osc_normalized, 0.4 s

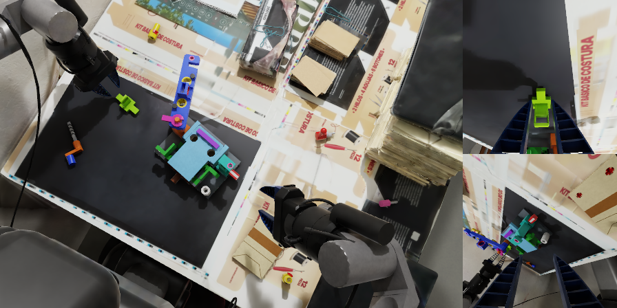R 319 -199 178, 14 55 -82, -83 -38 -40, 46. L 430 294 51, -6 -25 -97, 97 -24 0, 29. Camera 229 -168 971, 19 10 -98, 44 -90 0

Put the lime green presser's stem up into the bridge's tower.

[0.000, 0.000, 0.000, 0.000, 0.000, 0.000, 0.10, -0.010, -0.030, -0.101, -0.020, -0.008, 0.001, 0.44]
